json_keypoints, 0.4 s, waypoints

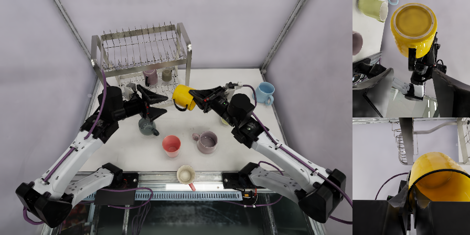R 273 -51 347, 78 62 -1, -3 2 -100, 6. L 231 64 329, 53 -81 -25, 25 -14 96, 60. Camera -125 2 848, 50 2 -87, 0 -100 -2
{"right": {"points": [179.1, -125.7, 348.3, 273.2, -51.0, 360.1, 272.4, -50.5, 334.1]}, "left": {"points": [167.1, 160.5, 359.1, 241.0, 58.1, 367.1, 221.0, 69.1, 290.2]}}

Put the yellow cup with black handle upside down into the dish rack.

{"right": {"points": [179.3, -125.6, 348.0, 273.3, -50.8, 356.6, 272.7, -50.4, 336.6]}, "left": {"points": [174.2, 110.2, 334.0, 251.0, 11.2, 351.7, 235.1, 17.5, 273.1]}}
